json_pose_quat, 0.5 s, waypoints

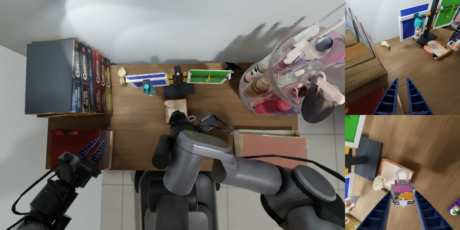R 335 -41 88, 33 1 -94, -87 -39 -30, 42. L 280 237 148, 76 -41 -50, -47 -88 0, 16. Camera 319 -39 700, 7 4 -100, -5 -100 -5
{"right": {"position": [0.335, -0.041, 0.088], "rotation": [0.095, -0.823, 0.543, -0.136], "gripper": 0.042}, "left": {"position": [0.280, 0.237, 0.148], "rotation": [0.121, 0.841, -0.208, 0.485], "gripper": 0.016}}

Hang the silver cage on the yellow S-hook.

{"right": {"position": [0.393, -0.105, 0.086], "rotation": [0.021, -0.883, 0.226, -0.410], "gripper": 0.000}}
